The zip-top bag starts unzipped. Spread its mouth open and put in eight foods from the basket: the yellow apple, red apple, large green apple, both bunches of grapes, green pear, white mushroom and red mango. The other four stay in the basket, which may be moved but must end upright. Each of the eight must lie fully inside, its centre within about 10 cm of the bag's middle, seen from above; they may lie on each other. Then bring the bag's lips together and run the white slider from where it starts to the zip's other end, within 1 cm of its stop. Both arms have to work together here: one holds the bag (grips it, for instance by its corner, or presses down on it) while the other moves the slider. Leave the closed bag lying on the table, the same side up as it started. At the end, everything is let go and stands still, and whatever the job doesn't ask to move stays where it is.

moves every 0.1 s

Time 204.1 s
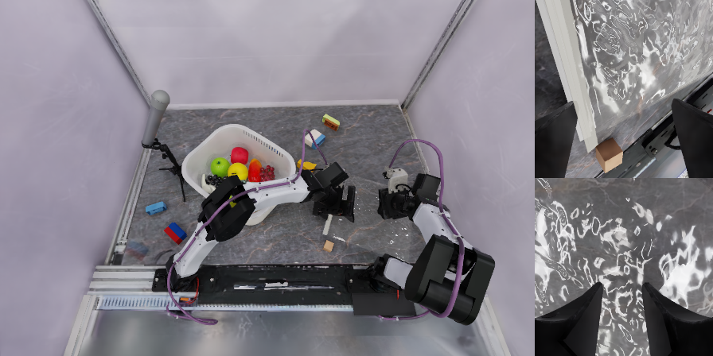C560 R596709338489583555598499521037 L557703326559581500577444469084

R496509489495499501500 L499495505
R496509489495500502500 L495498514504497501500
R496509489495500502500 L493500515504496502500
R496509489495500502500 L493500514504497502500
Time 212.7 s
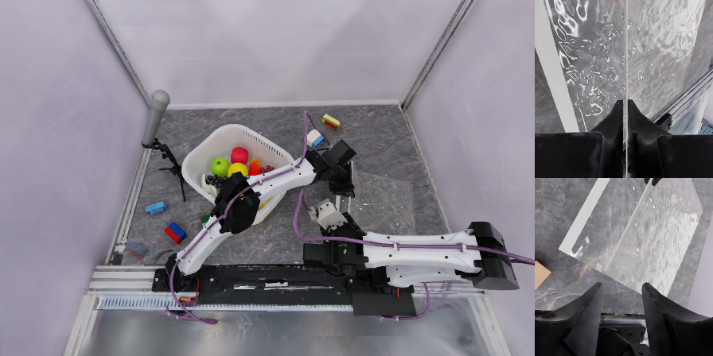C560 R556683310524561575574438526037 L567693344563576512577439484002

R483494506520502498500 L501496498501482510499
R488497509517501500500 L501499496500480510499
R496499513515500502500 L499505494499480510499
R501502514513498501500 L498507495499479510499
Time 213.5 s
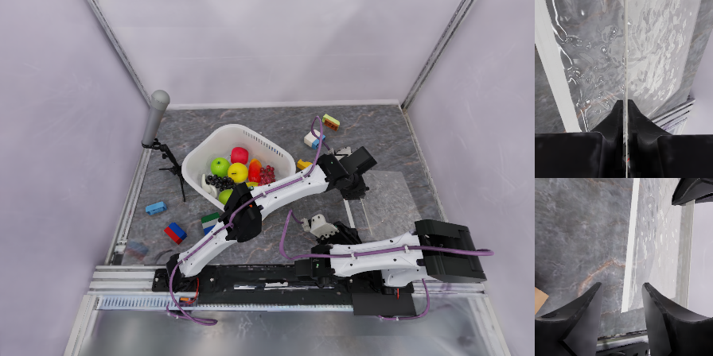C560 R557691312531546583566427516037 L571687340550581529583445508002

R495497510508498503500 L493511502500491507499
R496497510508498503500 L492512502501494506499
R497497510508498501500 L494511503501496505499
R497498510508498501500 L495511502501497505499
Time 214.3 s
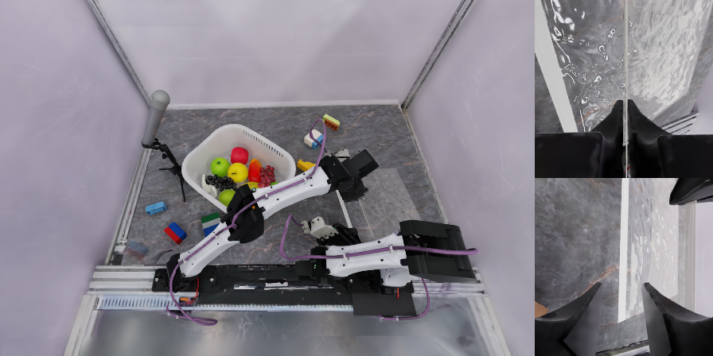C560 R558695314531542585564424514037 L569689340544584532585450514002

R494490507506498503500
R495490507506498503500
R495489506506498503500
R495490505505498503500
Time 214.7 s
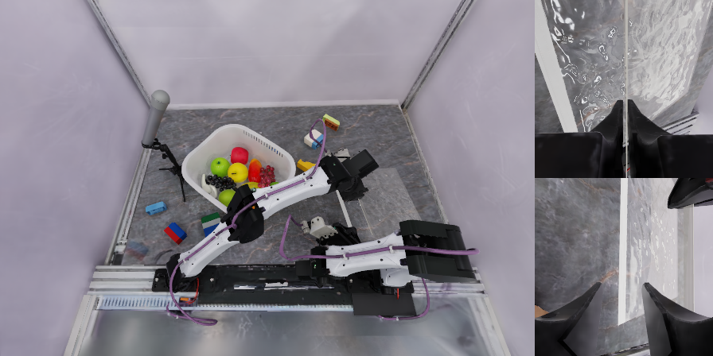C560 R558695315530540586564424513037 L569689341544584532585450514002

R496492504504499502500
R497494502
R498496501
R499497500
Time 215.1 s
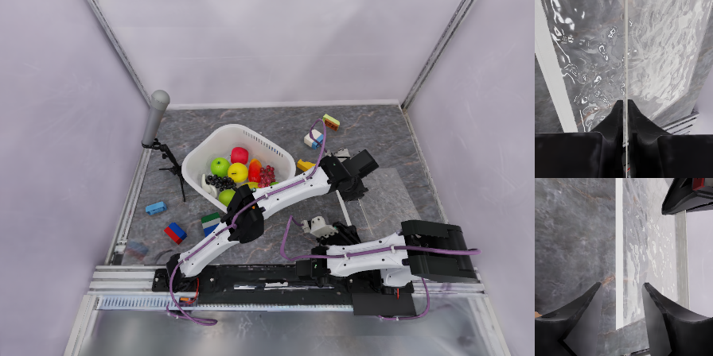C560 R557693316529537588565425510037 L569689340544584532585450514002

R498498500
R498499499
hold
hold
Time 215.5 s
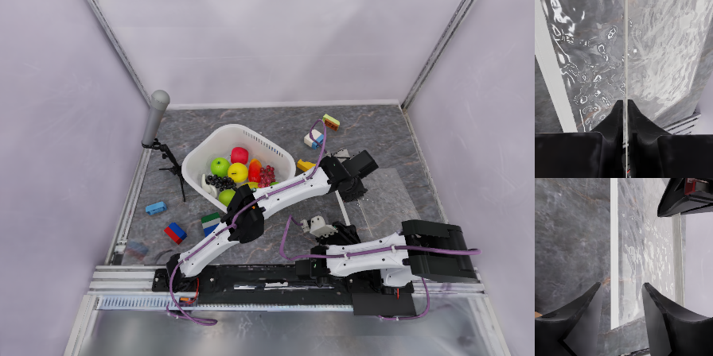C560 R557693316529537588566425510037 L569690340543584532586450514002

L501498500
L501498500
R503507500 L501498500
R506513500
R510517501
R514519501
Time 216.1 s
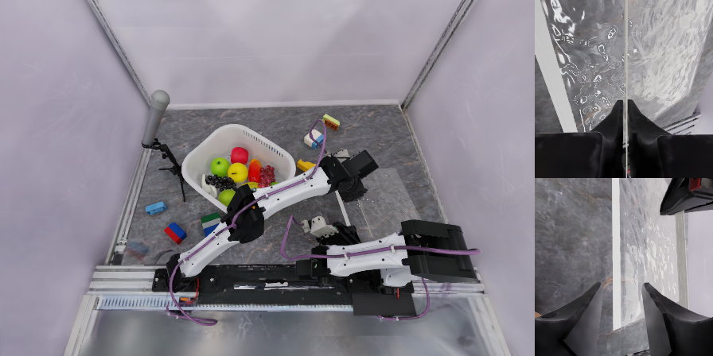C560 R558694316529538588566426510037 L569690340543584532586450514002

R515518502
R509513501
R507511501
R507510501
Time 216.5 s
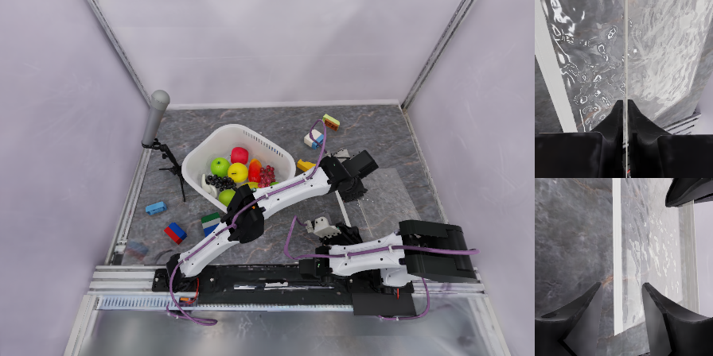C560 R560697316530538588566426510037 L569690340543584532586450514002

R510511502
R511511502
R510511502
R507508502
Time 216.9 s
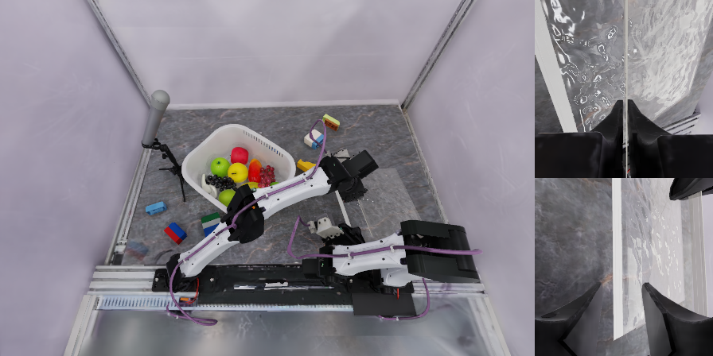C560 R563700316530538587566426510037 L569690340544584532586450514002

R504506501
R503504501
R503504501
R504503501
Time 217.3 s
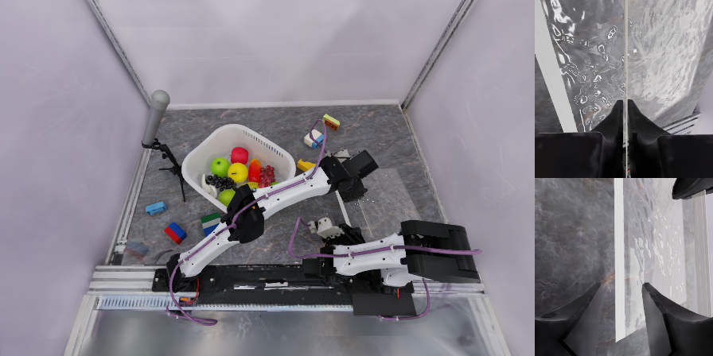C560 R563700317530538587566426510037 L569690340544584532586450514002

R504503501
R503503501
R501502501
hold
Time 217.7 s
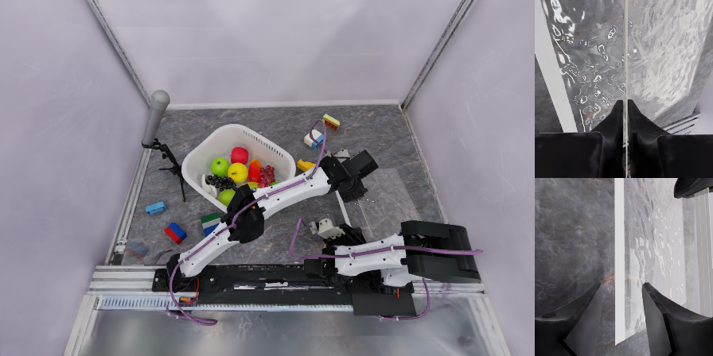C560 R563701317529538588566425510037 L569690340544584532586450514002

hold
hold
hold
hold
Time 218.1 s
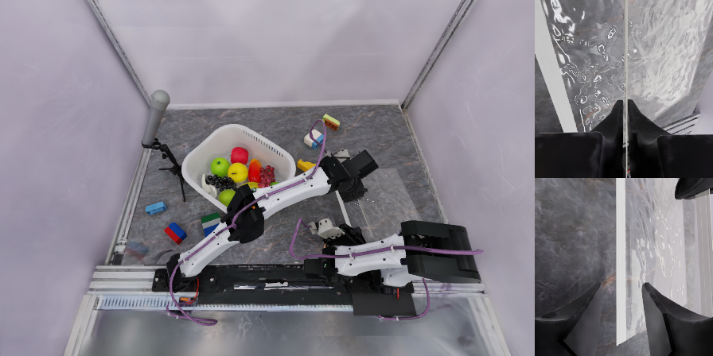C560 R563701317529538588566426511037 L569690340544584532586450514002

R503499500499500500481 L500497500500500499499
R504499500499500500481 L500495500501500497499
R504499501500500500485 L501492500501500496499
R503499501 L500489500501500494499
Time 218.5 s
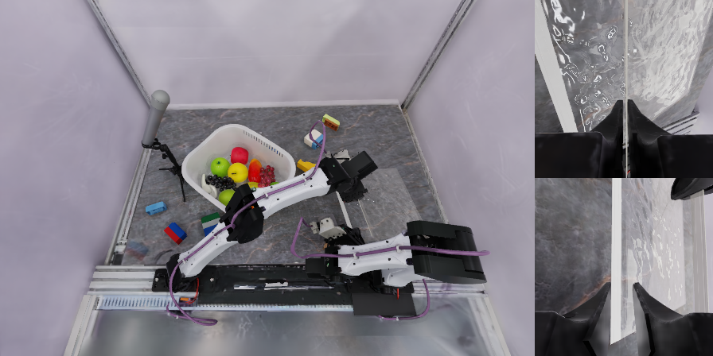C560 R564701317528538588566425511019 L569691340545583532585449513002

R503499501500502500500 L501485501501501493499
R503499502 L501482502501501492499
R504499503500503501495 L500476503501502490499
R504498504500503501505 L499472502501503487499
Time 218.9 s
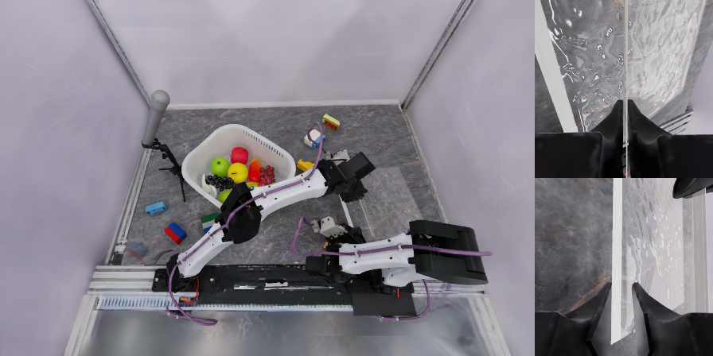C560 R565700318530538587565425510018 L570689341549580534582444512002

R503498504500502501504 L498468501501503484499
R504499504500502500500 L496467500500504483499
R504500502 L497473499500504487499
R506500502499502498490 L497477499499504488499
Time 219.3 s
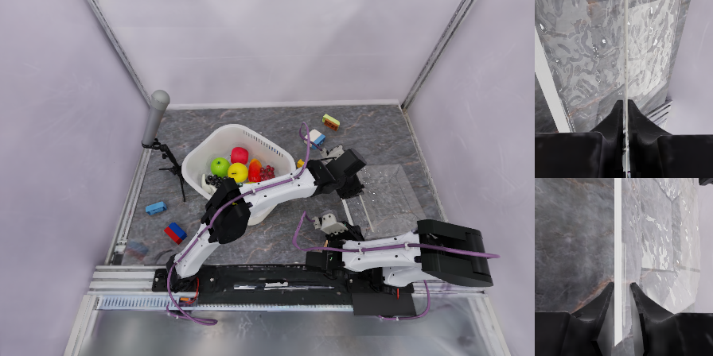C560 R565700319531538587568427508012 L570682341561571535573432509002

R507500502499502498487 L496481499499504489499
R506499502499502499490 L495485499499503490499
R504501501500502502494 L493490499499503492499
R502503500499502503500 L493499499498503494499
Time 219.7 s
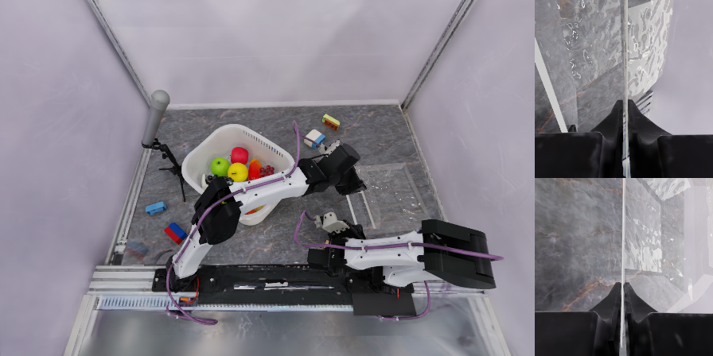C560 R568699320533537587564424508002 L569675342570562535564424506002

R500503500499502503500 L494503499498503495499
R501503500499502503500 L492501500498503494499
R501503501499502503500 L491499499498503494499
R501503500499502503499 L492499499498502496499
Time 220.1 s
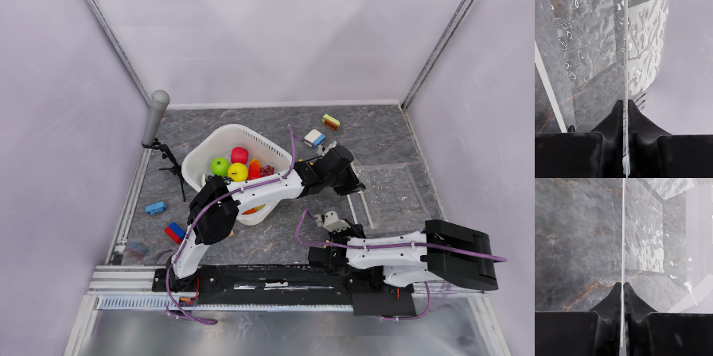C560 R568699320534537586566425506002 L569675342575557534559420504002

R501502500 L493499499497502498499
R501502499 L495501499497501499499
R501502499 L495501498
R501502498 L495501498
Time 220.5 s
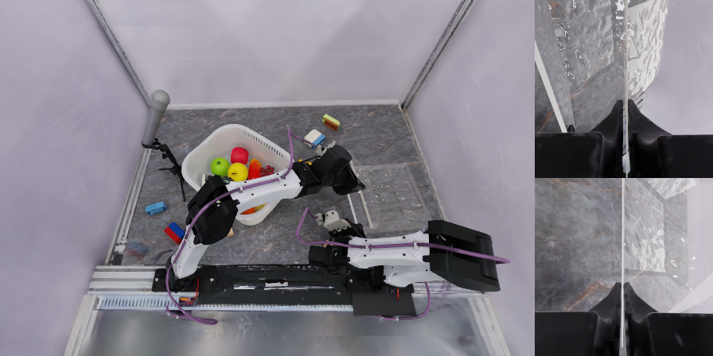C560 R568699321534538586567426506002 L568674342576556534558419504002

R500502498 L494501498
R500502498 L495501498
R501502499 L495501498
R501502499 L496501498
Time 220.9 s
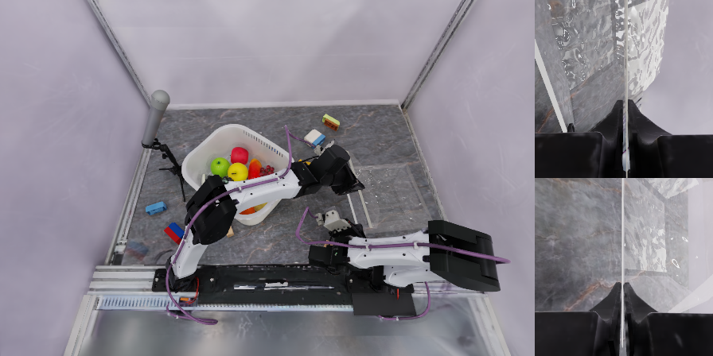C560 R568699320534538586567426506002 L568674342576555533557418504002

L497502498
L498501498
L498501498
L498501498
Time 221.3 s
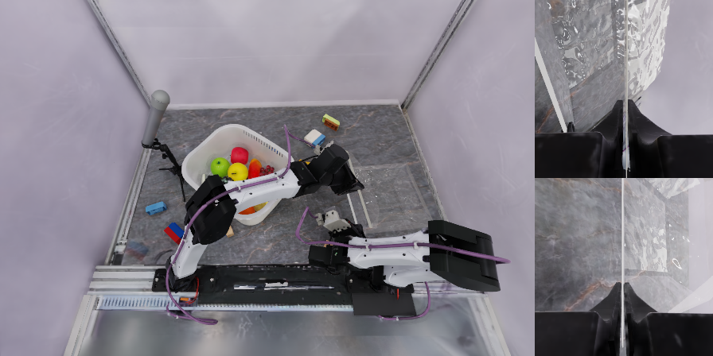C560 R568699320534538586567426506002 L567674342577556532557418505002

L499502498
L499502498
L499502499
L499502499
L499502498
L500501499
hold
L500501499500501501527
L500501499500501501527
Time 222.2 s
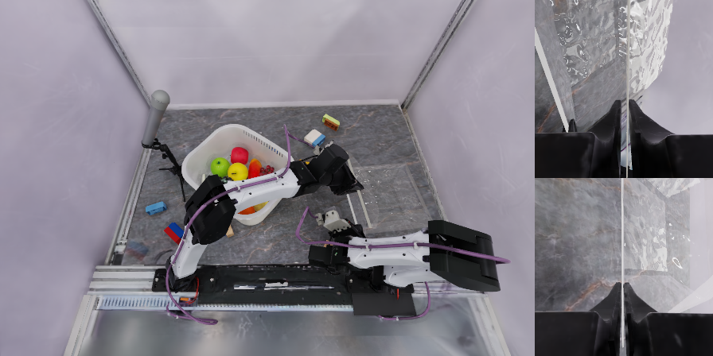C560 R568699320534539586567426507002 L567675342576557531558419506005

L501500500501500500522
L505493506504499497500
R498499500 L506491508505498496500
R498499500 L506491508505498496500
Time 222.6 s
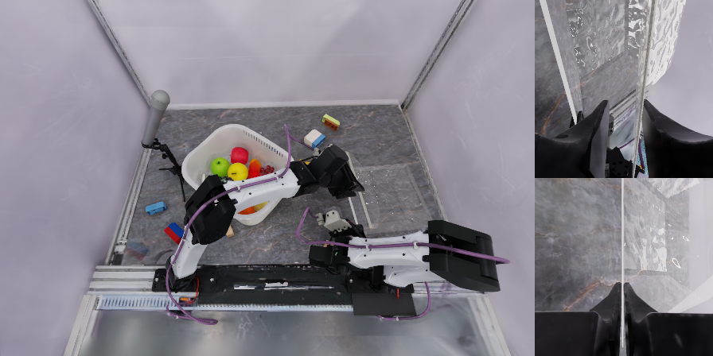C560 R569700320535539585567426506002 L566677340575560528561421508027

R498499500 L506491507505498496500
R498499500 L493484505504499497500
R498499501 L479478503503499498500
R498498501 L476480501
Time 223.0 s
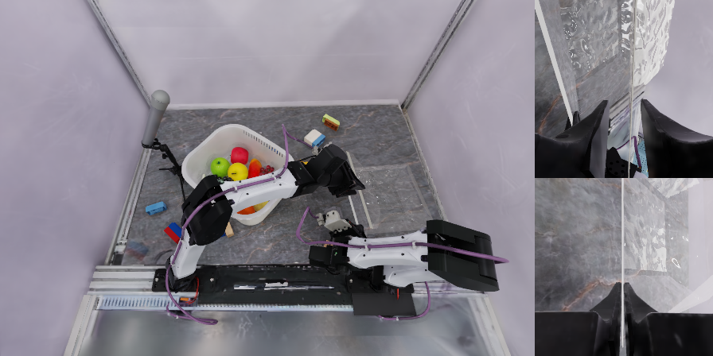C560 R569700320535539585566426506002 L565674340576558530559419506027

R498498501 L470475502502501500540
R498498501 L467476503502502501540
R498498501 L469489501500503504533
R498499501 L467491500500508508507
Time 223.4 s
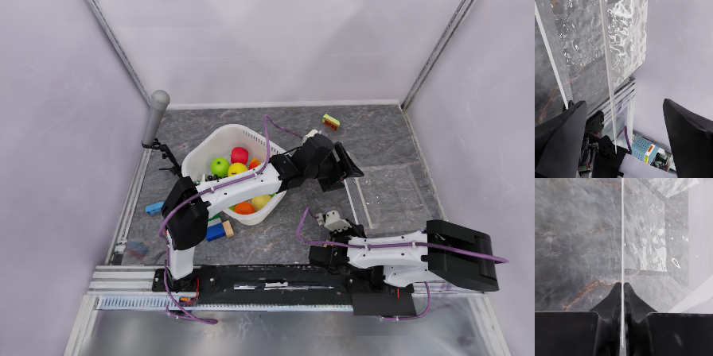C560 R569700320535539585566426506002 L556661342578553534555417502070

R498499501 L468488499502513510500
R497499501 L468487499502515512500
R497499501 L465477501504518511500
R497499501 L461471500506520510500
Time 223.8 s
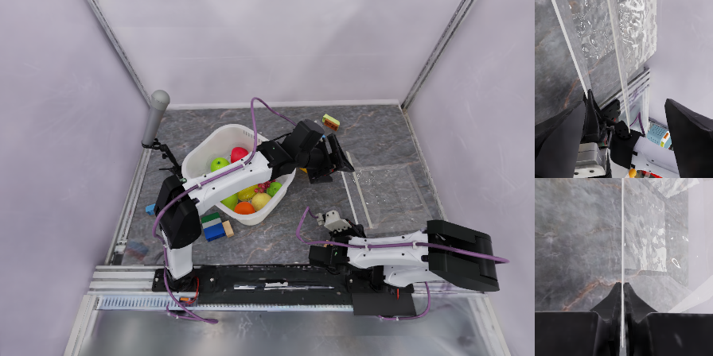C560 R569700320535539585566426506002 L549658344576558528562421494072

L464476497505519509500
R501493504498502505500 L461487495505521510500
R503486507496503510499 L460496494506524512500
R505480507496503515499 L456507494506527513500
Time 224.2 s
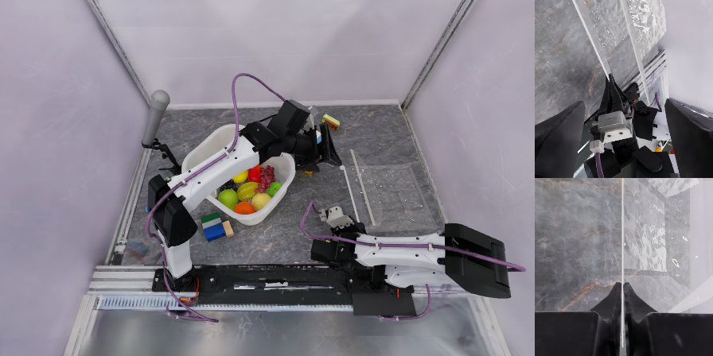C560 R570698321536541584569428505002 L539650347576561521564427478072

R505479504497500516500 L453511497507528514500
R506482501496497514500 L452518497507528514500
R507485500495496513499 L453523496506529514500
R508486499494497513499 L454527496506529514500
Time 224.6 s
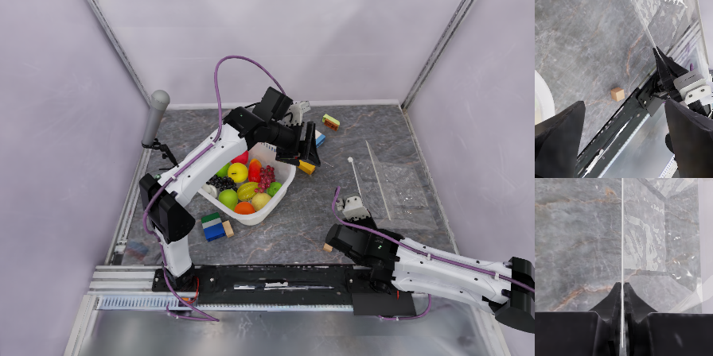C560 R574689323528547584584445503002 L523651349572568512564440453072

R507487499494496514499 L453528497505530514500
R505488499493495514499 L454529499505530514500
R505489500493494514499 L454530499504530514500
R498494501494493510499 L453530498503529514500
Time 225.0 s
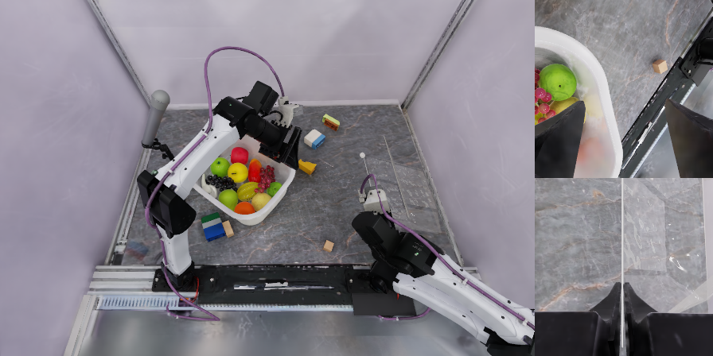C560 R580683322524552582591458500002 L510655352565576504557454432072

R490499502495492507499 L453528496503529514500
R483504503496490504499 L453526497503529513500
R484503504498492504499 L453525497503529513500
R484503504499494505499 L452526499503528513500
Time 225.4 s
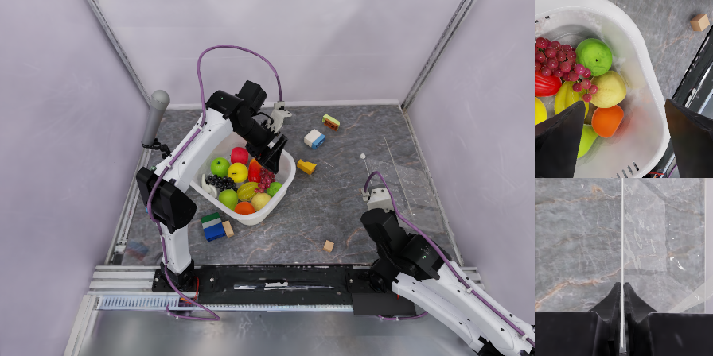C560 R581683322521554581591458505002 L497660354557582497543467416072

R485502504500495506499 L450527500503527514500
R486502504500496506499 L449527501504527515500
R488502503500497505499 L449528500504527515500
R490503502499498504499 L449529499503527516500
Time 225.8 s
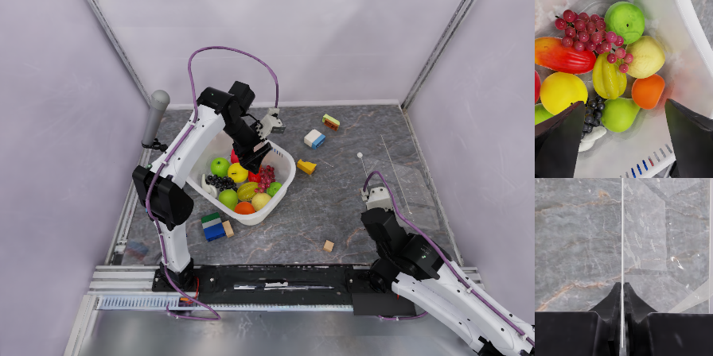C560 R579682322518554582591460506002 L484664358546588496524483405072

R493503501499498503499 L447531497502527516500
R494502500499499503500 L446527496502527516500
R496502500500499503500 L446524496502526515500
R496502499 L460515493500520511500
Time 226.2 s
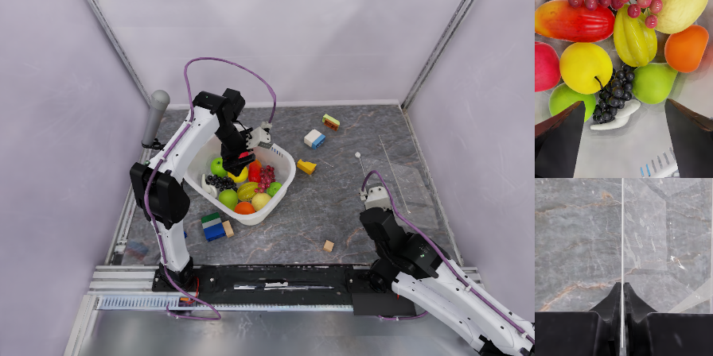C560 R578683323517554582591460507002 L470672361533594494504492400072

R497502499 L463511492501518510500
R497502499 L467511491500517509500
R498502499 L466513491499516509500
R498502499 L474510493498512507500
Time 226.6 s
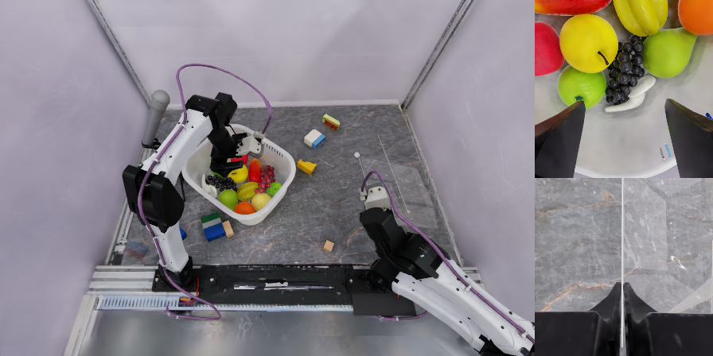C560 R578683323517555582591460508002 L462673361525597495489498401072

R498502499 L478510494498510506500
R499502499 L481510493497509505500
R499502500 L481510491497508505500
L482509491497507505500
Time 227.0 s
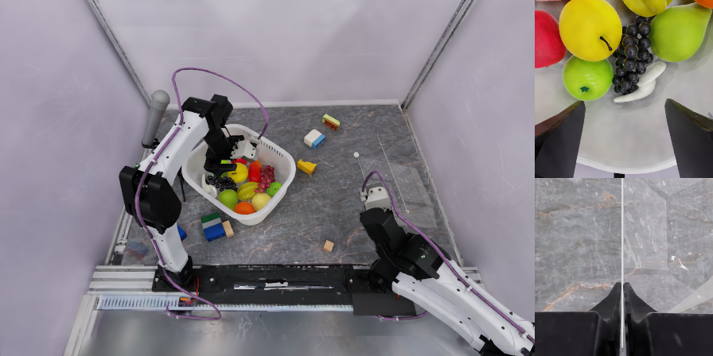C560 R577682323516554582592461508002 L458675363521598497481501402072

R500502500 L483509491496506504500
R500502500 L485508491496506504500
R500502500 L485509491495505504500
R500502500 L485510490495505504500
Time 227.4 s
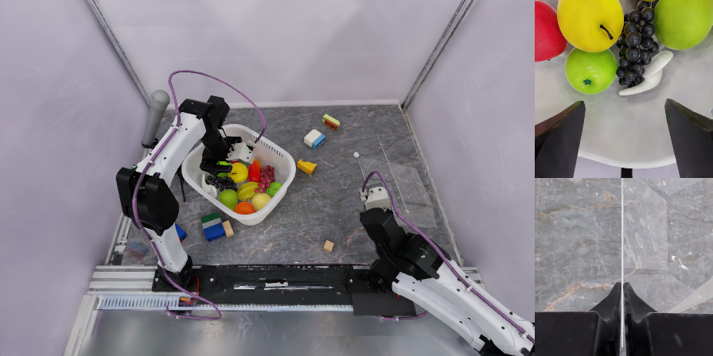C560 R577683323516554582592461508002 L455676364518598499475504403072

R500502500 L488509489494504503500
L490507488494502502500
R500502500 L493506488494501502500
L494506487493500502500
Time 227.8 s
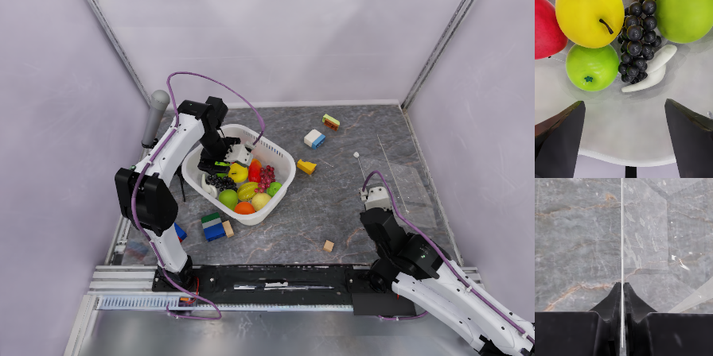C560 R577683323516554582592462508002 L453676364517599500472505404072

L494506486492500502500
L494506486492500502500
L495506486492499502500
L495506488493499501500
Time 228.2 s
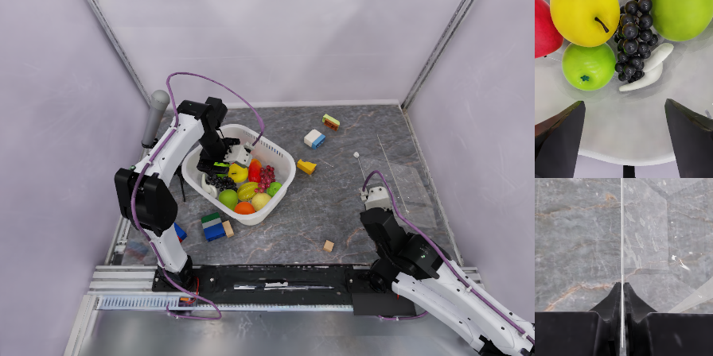C560 R577683323516554582592462507002 L452676363516599498472503404072

L497506491494499501500
L499504494496500500500
L501503497
L502503499
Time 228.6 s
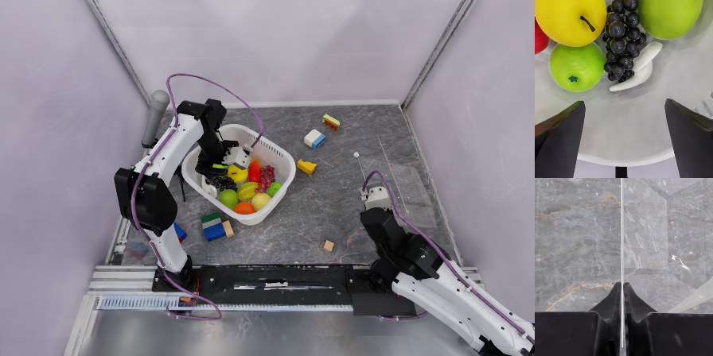C560 R577683323516554582592462507002 L451677361515599495472499404072

L502503501
L502503501
L502503501
L502502501
L502501501
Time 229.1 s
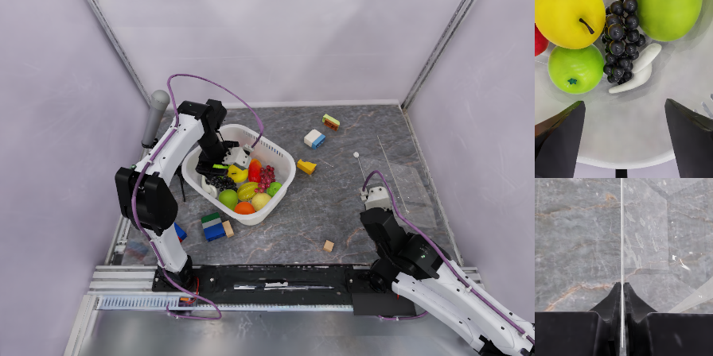C560 R577683323516555582592462507002 L452677361516599494472498404072

hold
hold
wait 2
L502514501501498500500
L505529502500495501500
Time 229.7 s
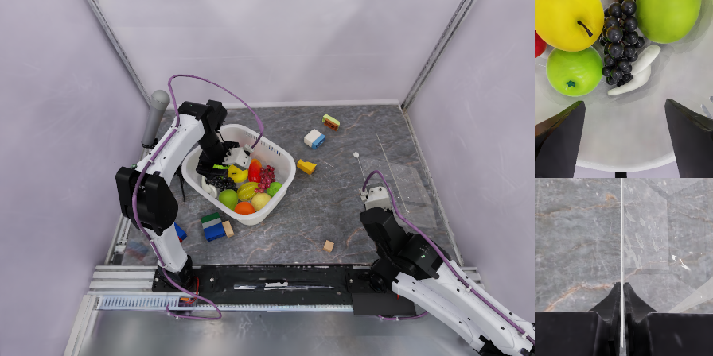C560 R577683323516555582592462507002 L452680360516598492472497404072

L505533501500495501500
L507532505502494500500
L508528508504494499500
L508524508504495499500
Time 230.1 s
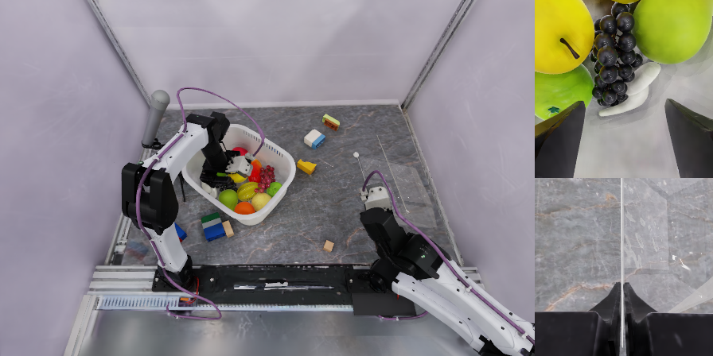C560 R577683323516555582592462507002 L451690359515598490476494403072

L508521507504496500500
L508518507504497500500
L507516505503498500500
L506514504502498500500
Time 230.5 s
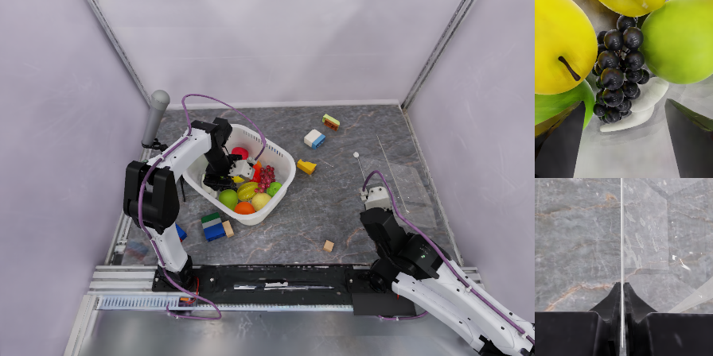C560 R577683323516555582592462507002 L452696360515598491477495403072

L505509505502498500500
L505508504
L505508503
L505510501
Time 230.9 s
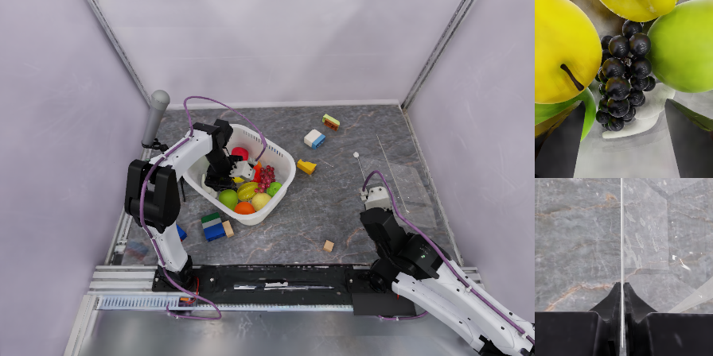C560 R577683323516555582592462507002 L453698360516598492477496403072

L505511501
L505509501
L504505502
L504503502
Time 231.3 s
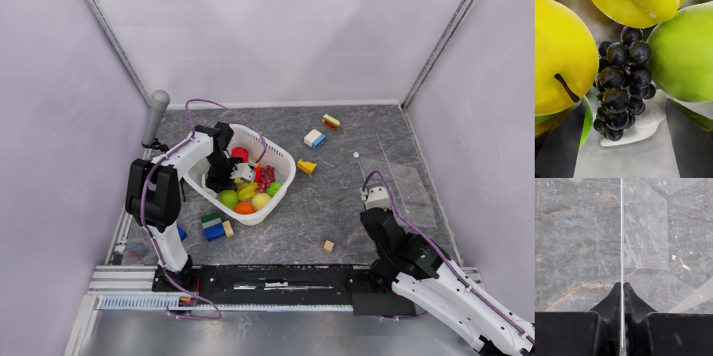C560 R577683323516555582592462507002 L453700360516598492477495403072

L504502502
L504502502
L504501502
L504501502
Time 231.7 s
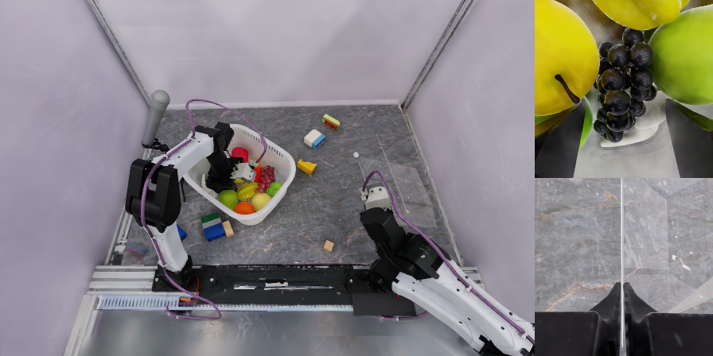C560 R577683323516555582592462507002 L453700360516598492478496402072

L503501502
L502501502
L501500502
L501500501
